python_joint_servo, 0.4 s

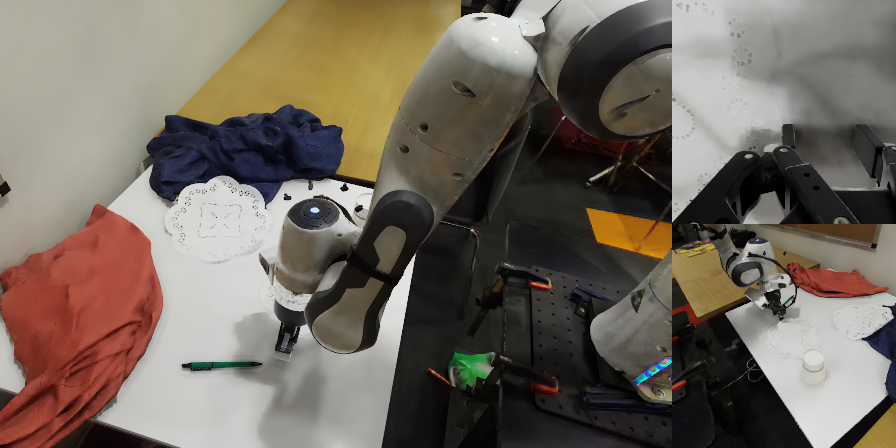R joints 15 51 -2 -116 16 172 -10, 565 100 11, 9 2 -100, -11 99 1, 49. Camera 409 514 747, 16 -71 -68, -95 -29 9
arm.servo_j([0.256, 0.883, -0.040, -2.029, 0.276, 3.009, -0.168])
arm.gripper.move(0.049)

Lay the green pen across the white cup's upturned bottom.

arm.servo_j([0.258, 0.878, -0.041, -2.027, 0.275, 3.006, -0.166])
arm.gripper.move(0.048)
